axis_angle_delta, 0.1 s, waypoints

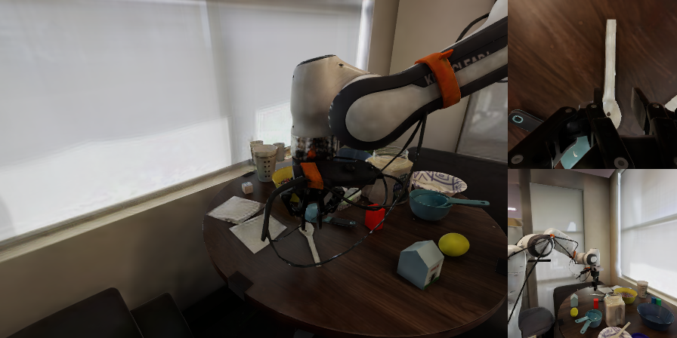R 562 212 60, 0 0 -100, 69 73 0, 34. Camera 299 616 407, 68 -62 -39, -70 -71 -8

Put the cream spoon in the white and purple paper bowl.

position: -0.1 -0.1 -0.8; rotation: -0.47 0.33 0.82 0.2
